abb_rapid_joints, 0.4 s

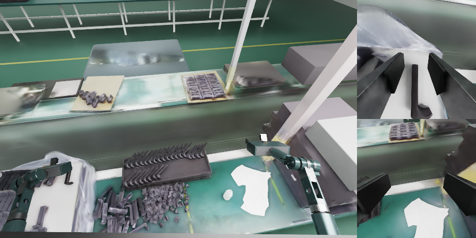R joints -100 78 98 -102 21 45 -8, 606 -401 269, 76 2 -65, 1 -100 -1, 80. L joints -82 -93 69 -90 -14 43 15, 516 603 157, 64 8 -76, 21 -98 7, 34. Torso joints 392. Base. Camera 109 2 1003, 66 0 -75, 1 -100 1
T_ROB_R: MoveAbsJ [-99.7,77.7,98.1,-102.5,20.5,45.2,-8.2], vmax, fine, tool0;
T_ROB_R: g_MoveTo 79.9;
T_ROB_L: MoveAbsJ [-82.0,-92.6,68.7,-90.2,-14.1,43.1,14.5], vmax, fine, tool0;
T_ROB_L: g_MoveTo 34.4;
Set_torso [392.0];
Set_base [0.0,0.0,0.0];

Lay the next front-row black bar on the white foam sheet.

T_ROB_L: MoveAbsJ [-81.1,-92.3,69.4,-93.7,-13.4,45.5,12.4], vmax, fine, tool0;
T_ROB_L: g_MoveTo 34.1;
